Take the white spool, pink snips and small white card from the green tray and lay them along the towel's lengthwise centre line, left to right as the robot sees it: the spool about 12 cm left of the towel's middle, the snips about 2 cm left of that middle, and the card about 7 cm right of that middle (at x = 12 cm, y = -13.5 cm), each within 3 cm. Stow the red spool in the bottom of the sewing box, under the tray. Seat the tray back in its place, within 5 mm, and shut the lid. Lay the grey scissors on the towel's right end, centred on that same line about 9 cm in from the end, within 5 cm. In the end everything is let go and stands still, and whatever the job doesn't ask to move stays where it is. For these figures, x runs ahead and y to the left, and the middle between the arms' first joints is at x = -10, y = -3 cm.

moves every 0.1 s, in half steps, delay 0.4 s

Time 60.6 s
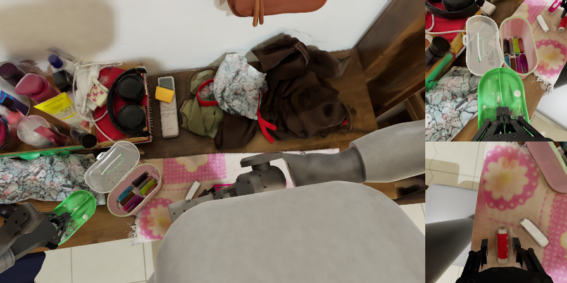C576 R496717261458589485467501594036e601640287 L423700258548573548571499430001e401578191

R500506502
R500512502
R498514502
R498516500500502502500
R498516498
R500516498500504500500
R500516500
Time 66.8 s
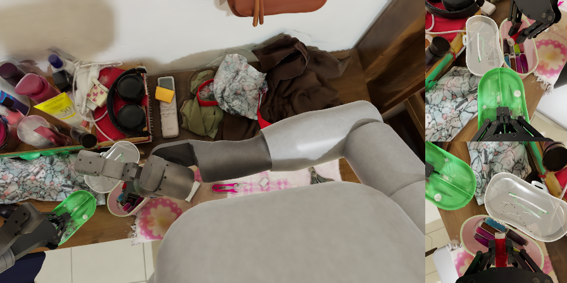C576 R451705276453588504521507598015e561640291 L423700258548573548571499430001e401578191

R499516496
R501516494
R501518494500500500490
R501518494
R501518494498500500504
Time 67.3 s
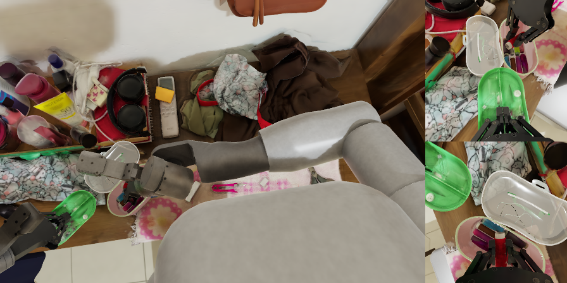C576 R450709276453588504521507598015e560640291 L423700258548573548571499430001e401578191

R499518494
R501518496
R501518494500500500490
R501518496
R499518494498500500504
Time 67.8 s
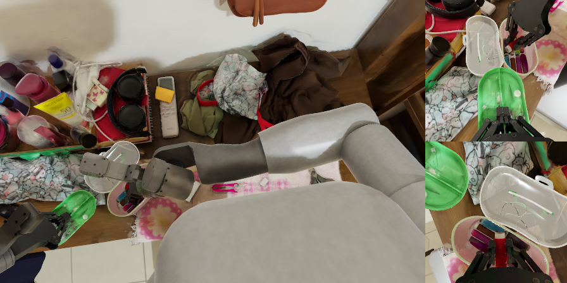C576 R450712276453588504521507598015e560641290 L423700258548573548571499430001e401578191

R499516494
R501518494500500500490
R501518494
R501512494498500500504
R499506494e503514490
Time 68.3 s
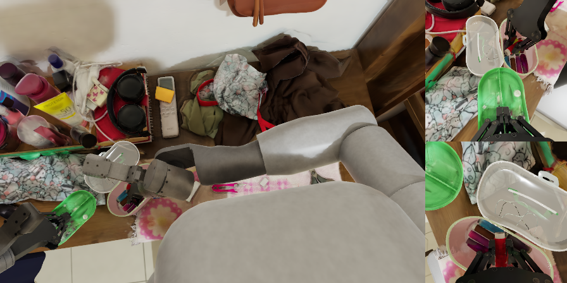C576 R450716276453588504521507598015e560641289 L423700258548573548571499430001e401578191

R499502496e503514490
R501502494498500502490
R502502498
R501502496500500500504
R501502496
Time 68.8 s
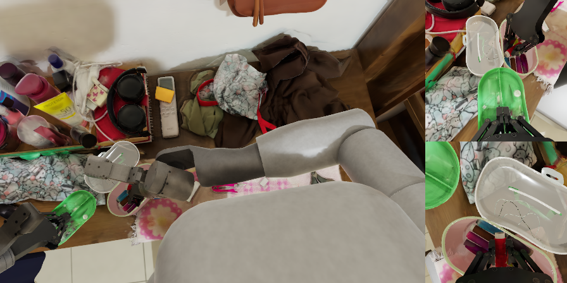C576 R450718276453588504520507598015e560643289 L423700258548573548571499430001e401578191

R501502496
R500502498500500500490
hold
R500500500500500500504
hold
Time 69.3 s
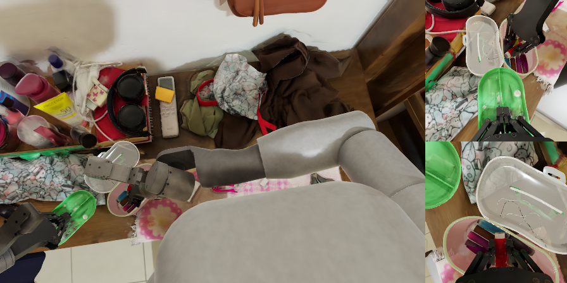C576 R450718276452588504521507598015e560643288 L423700258548573548571499430001e401578191

R500500500500500500514
R500500500500500500507
hold
hold
hold
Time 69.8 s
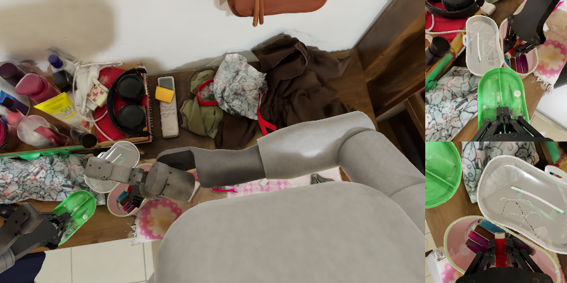C576 R450718275452588504521507598018e560644288 L423700258548573548571499430001e401578191

hold
hold
R502470500
R506440501
R511416508
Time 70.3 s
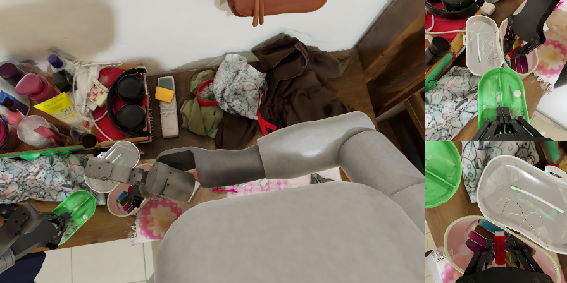C576 R450718275452588504520507598023e561643288 L423700258548573548571499430001e401578191

R520408513
R546412521
R569420528e569446544
R582428536e580430548
R585430542
R585430538
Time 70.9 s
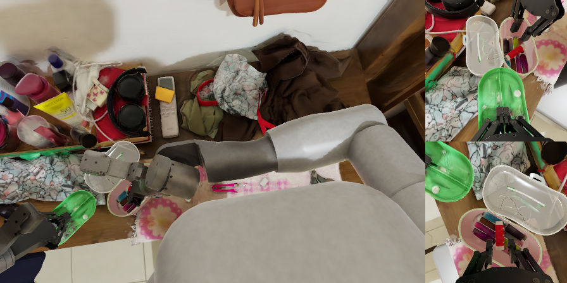C576 R456700276453588503520508598023e567639292 L423700258548573548571499430001e401578191

R586430536e590426519
R582432536e589418513
R580436537
R548462521
R515484510e516478500
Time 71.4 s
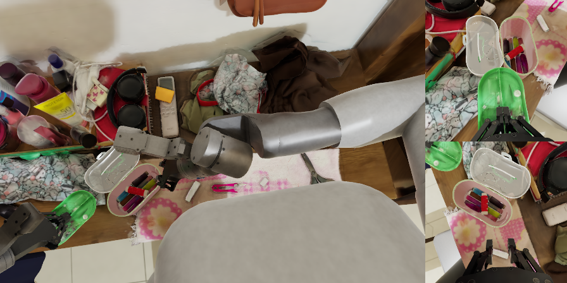C576 R478683283453588502520509598023e586627299 L423700258548573548571499430001e401578191

Re499488504
hold
hold
hold
L507502507e497502504
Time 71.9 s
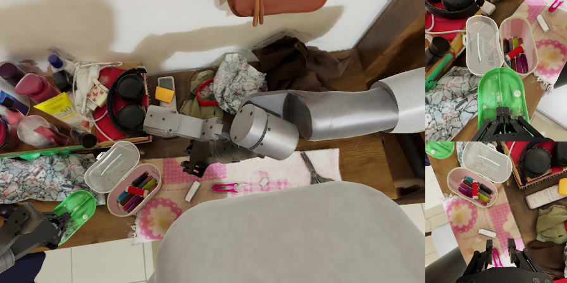C576 R488675287452588504520507598023e599616299 L423700258548573548571499430001e401578191

L528508528498500502499e492506517
L561514553498500502499e481516532
L594516564498500502499e476526543
L613514558496500501499e475532547
L621508547494502501499e477538545
L614500534496504501499e481538538
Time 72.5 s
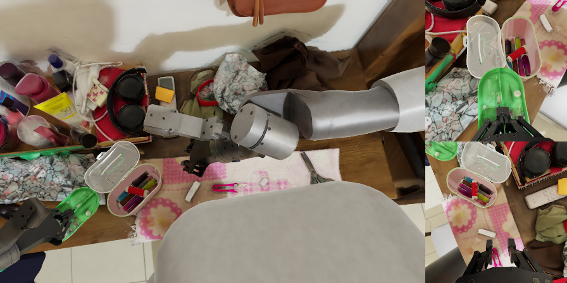C576 R488675288452588504520507598023e599616300 L427702264546575548572500431001e399580194

L596494522e486534528
L561494509500502500499e492522517
L528496502e497510508
L510498501
hold
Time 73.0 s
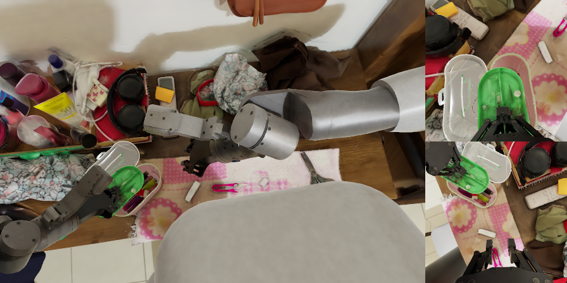C576 R488675288452588504520507598023e599615300 L453704275543578545572500431001e395587203

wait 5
L500502500
L500506500
L498510500
L498512500
L498510498
L498508498
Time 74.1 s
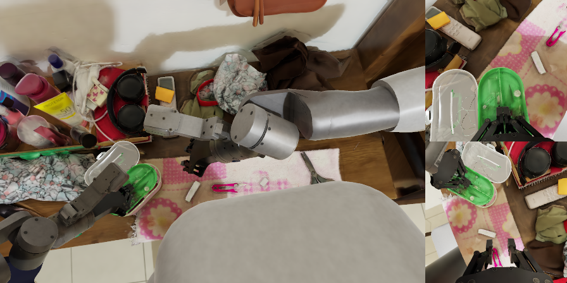C576 R488675288452588504520507598023e599615300 L456704275544578545572500431001e394590205

L498510500
L498512500
L498512498
L498508498
L500508500
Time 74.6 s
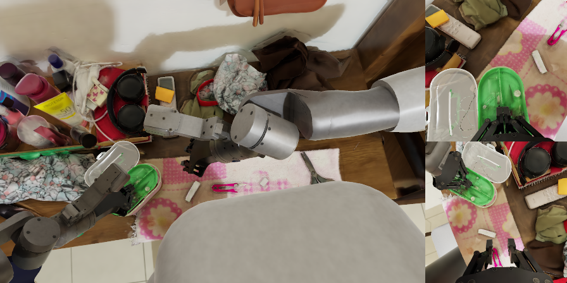C576 R488675288452588504520507598023e599615300 L456706275544578545572500431001e393592206

L502508502
L500508500
L498510500503500496499
L498510500505500495499
L499512496505500495499
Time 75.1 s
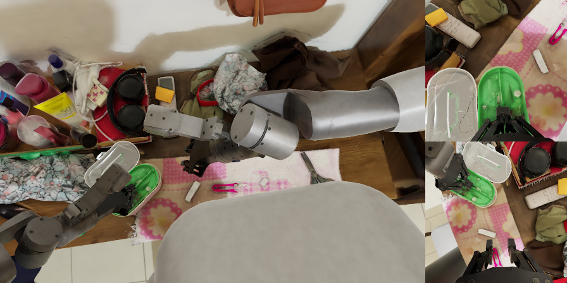C576 R488675288452588504520507598023e599615300 L457708275544578545572500431001e393594206

L497512495507500495499
L497510495505500497499
L493508495500502498499
L492502499500506500499
L488502500
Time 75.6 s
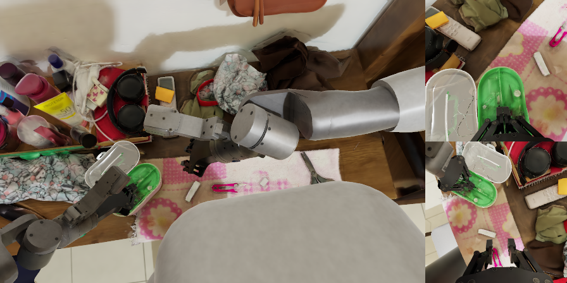C576 R488675288452588504520507598023e599615300 L457709276547573549572500431001e393595207

L490500503
L494500501
L496500501
L496500501
hold
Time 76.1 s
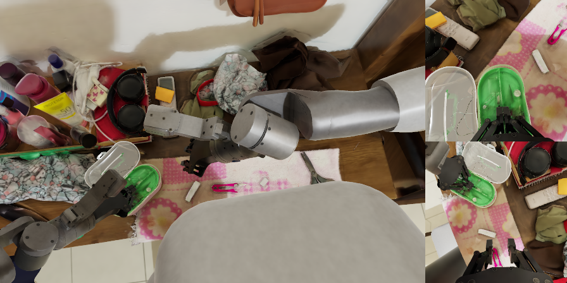C576 R488675288452588504520507598023e599615300 L456710275549573548570499429001e393596207

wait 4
L500500500500500500514
L500500500500500500509
L500500500500500500506
hold
hold
hold
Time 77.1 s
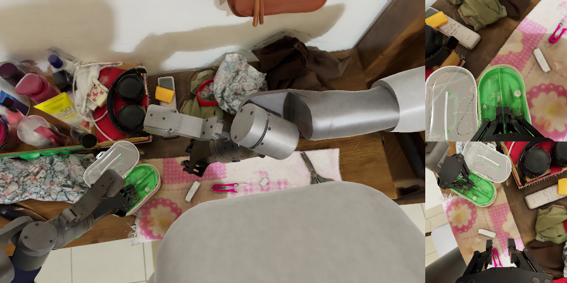C576 R488675288452588504520507598023e599615300 L455710275549573548570500429010e393594207

L493476495505500495500
L483454490509500491500
L456446470510500487500
L436444455512500484500
L415450448512498488500
L417450446512498488500
L420450448512498488500
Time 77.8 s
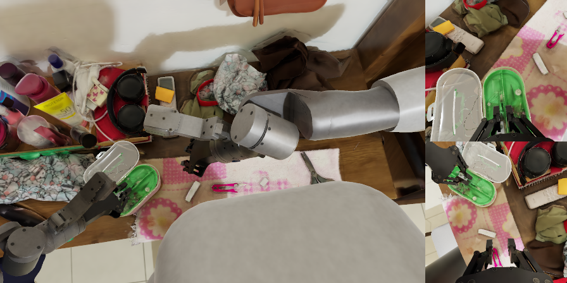C576 R488675288452588504520507598023e599615300 L452701274555566552569500428010e394588205

L424454451512498488500
L454476469507498493500
L482498487
hold
hold
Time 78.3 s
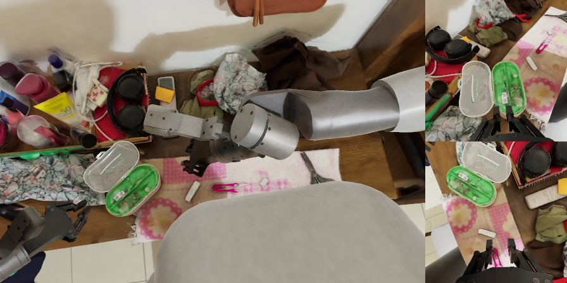C576 R488675288452588504520507598023e599615300 L433686262562550560570500428010e398576202

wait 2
L500508502e495508505
L494524513501506496500e485530518
L487542533503510494500e473560531
L481558546507510491500e471588536
L481566552512506490500e473606531
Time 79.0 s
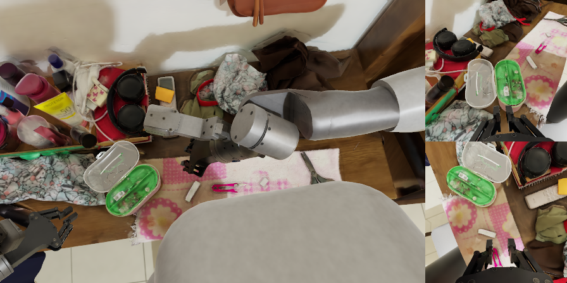C576 R488675288452588504520507598023e599615300 L431687260562550561570500429010e397578203

L479572550512498490500e483614518
L476566539512492490500e495606503
L476552527509490491500e503586496
L482534516507492495500e505554493
L491516505e503522492
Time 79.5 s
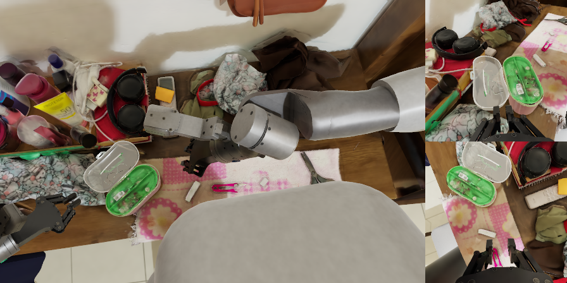C576 R488675288452588504520507598023e599615300 L427701271569540560566499425010e393595208

L498504500
hold
hold
hold
L502504502e500504498
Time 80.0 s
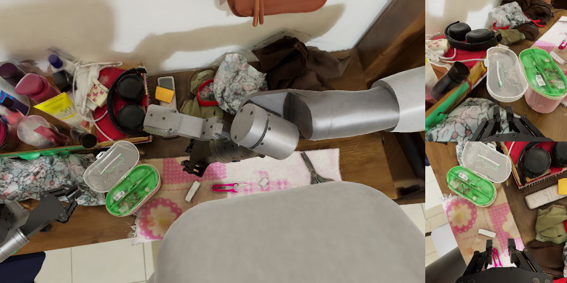C576 R488675288452588504520507598023e599615300 L423708274567534566570499429010e393610208

L506514503500502500500e503518494
L506528503e508534487
L502536502e511544481
L494534497e511540477
L490524497e508526483
L492512497e503510490
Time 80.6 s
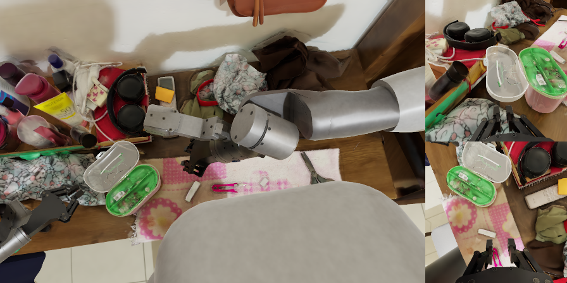C576 R488675288452588504520507598023e599615300 L424710275568533565569500428010e393612207

L498504500
hold
hold
hold
L509506507500498502490
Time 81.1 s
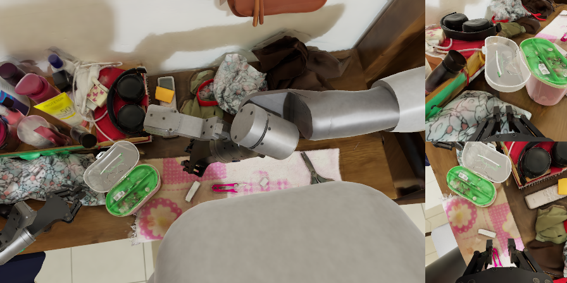C576 R488675288452588504520507598023e599615300 L423715275568533565569500428010e395619204

L516510516500498500490
L522508519
L514504514
L512502516
L517502521
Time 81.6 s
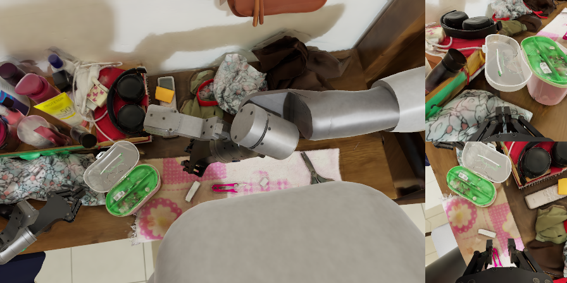C576 R488675288452588504520507598023e599615300 L425717276567534566570500429000e395619204

L523500525
L516498518
L505484519
L498472526
L495458522
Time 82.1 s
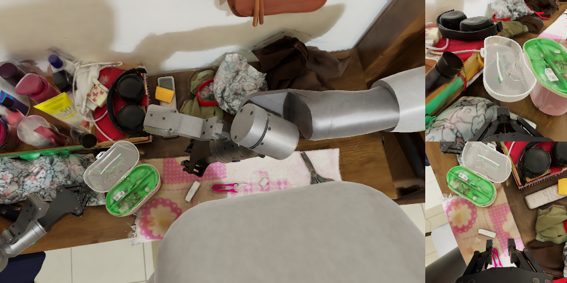C576 R488675288452588504520507598023e599615300 L429718280567534566570499429000e396621204

L497450510
L505448495
L512450488
L521456479
L524460475
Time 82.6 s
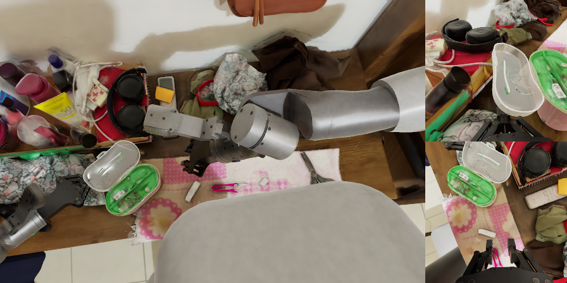C576 R488675288452588504520507598023e599615300 L429711284567534566570500429000e394615206

L531468468
L534474462
L531484466
L524492471
L522496475
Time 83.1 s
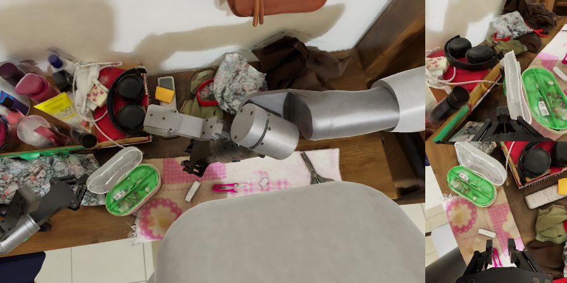C576 R488675288452588504520507598023e599615300 L433699280567533567570501429000e392602210

L517498480
L517500482
L519502480
L519504478
L517504480
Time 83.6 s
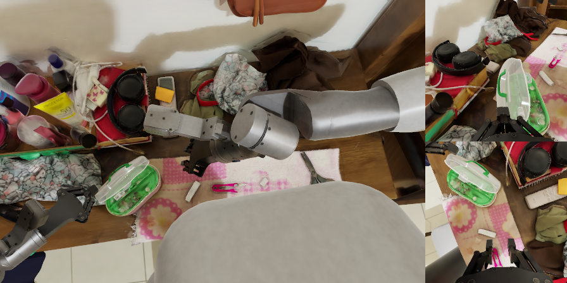C576 R488675288452588504520507598023e599615300 L439697274567533566570500429000e392596212

L516508484
L514508486
L512510486
L512510488
L510508489
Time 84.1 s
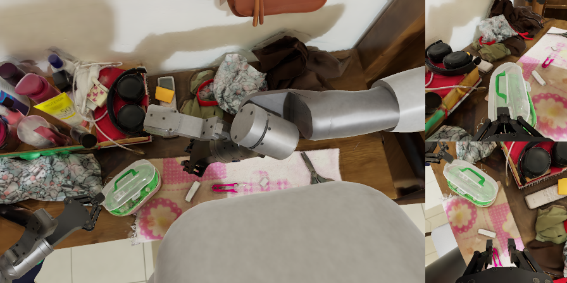C576 R488675288452588504520507598023e599615300 L443698270567533566570500428000e392597212

L510506489
L507506491
L507508493
L505508495
L503508494
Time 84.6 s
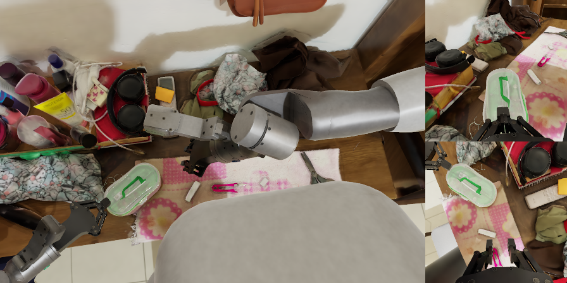C576 R488675288452588504520507598023e599615300 L445700267567533566570500429000e392599211

L503508492
L503510492
L503510492
L503510494
L503510494
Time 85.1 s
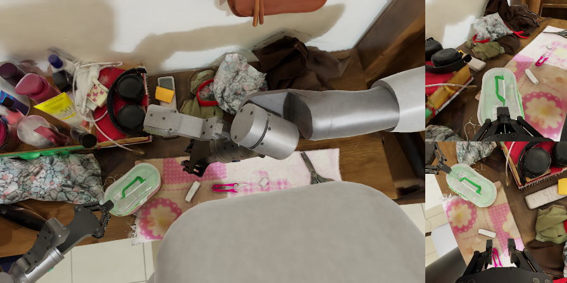C576 R488675288452588504520507598023e599615300 L447701266567533566570500429000e392600210

L503508494
L503508494
L503510492
L503508494
L501506494
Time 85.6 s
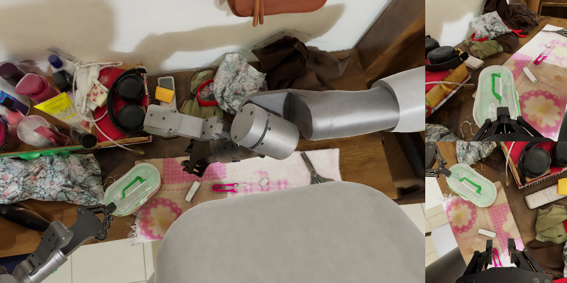C576 R488675288452588504520507598023e599615300 L448703265567533566570500429000e392602209

L499506496
L499506496
L499506496
L497506495
L499504496
